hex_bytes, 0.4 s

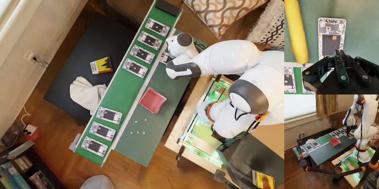R 192 1063 323, 1 100 0, -41 1 -91, 9. Camera 1407, 0 100 10, 100 0 0

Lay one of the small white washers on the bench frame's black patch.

80278F8B2800800800FFF
